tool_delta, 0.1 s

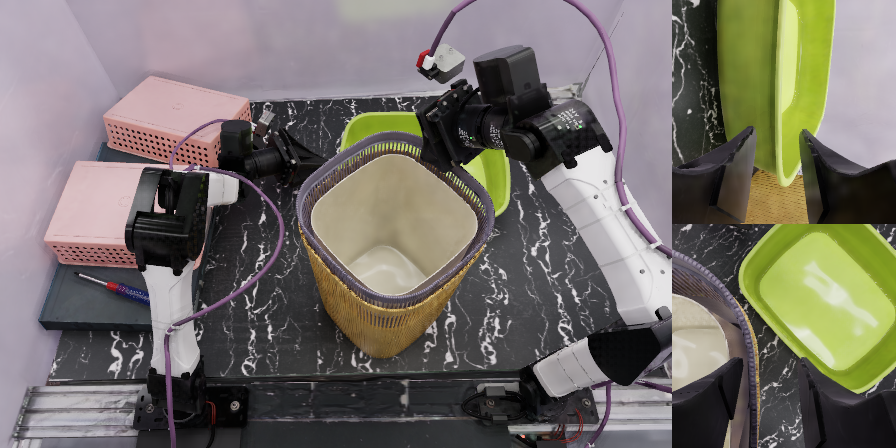R 137 617 517, -49 63 61, 75 -5 66, 42. L -58 859 670, 83 29 47, 33 -94 1, 34. Camera 952, -2 85 52, 100 3 0

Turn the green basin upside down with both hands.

R498489498507499502503 L500500500
